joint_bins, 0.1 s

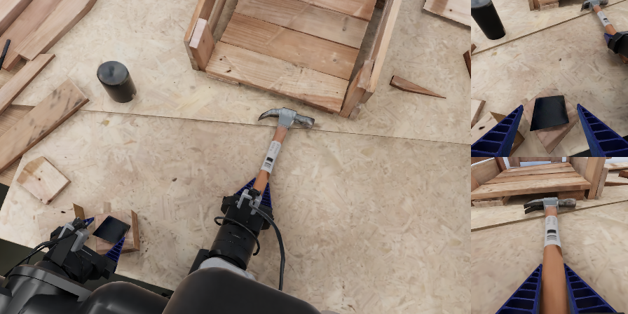R joints -30 -3 82 -67 48 76 19, 372 26 14, 93 -1 -38, -1 -100 0, 32. L joints 14 92 -83 -140 -77 65 -33, 135 293 131, 76 -13 -64, -17 -99 0, 79. Camera 149 4 1120, 23 9 -97, 36 -93 0

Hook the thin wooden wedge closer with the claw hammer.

128 126 128 122 126 130 124 0 128 128 128 128 128 128 128 197
